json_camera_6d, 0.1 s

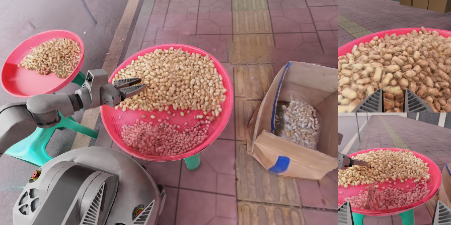R -99 199 413, 32 -63 71, 95 19 -26, 119. L -115 -117 703, 73 -33 60, 64 63 -44, 30. Camera 1054, -14 -46 -88
{"right": {"position": [-0.099, 0.199, 0.413], "rotation": [-0.028, -0.756, -0.654, 0.947, 0.190, -0.260], "gripper": 0.119}, "left": {"position": [-0.115, -0.117, 0.703], "rotation": [0.230, -0.705, -0.671, 0.644, 0.627, -0.438], "gripper": 0.030}}

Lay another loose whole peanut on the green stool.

{"right": {"position": [-0.099, 0.199, 0.413], "rotation": [-0.028, -0.756, -0.654, 0.947, 0.190, -0.260], "gripper": 0.119}, "left": {"position": [-0.110, -0.121, 0.704], "rotation": [0.228, -0.701, -0.676, 0.643, 0.630, -0.436], "gripper": 0.031}}
